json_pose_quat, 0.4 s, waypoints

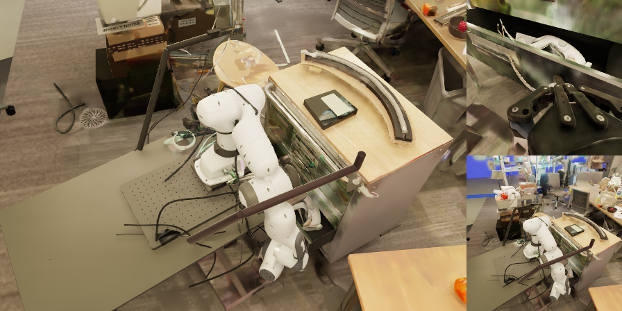R 248 190 -466, -51 76 -39, 83 56 1, 1. Camera 895 -504 1239, -54 31 -78, 50 87 0
{"arm": {"position": [0.248, 0.190, -0.466], "rotation": [0.486, -0.390, -0.737, -0.261], "gripper": 0.001}}

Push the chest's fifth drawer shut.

{"arm": {"position": [0.243, 0.262, -0.466], "rotation": [0.480, -0.400, -0.737, -0.256], "gripper": 0.000}}
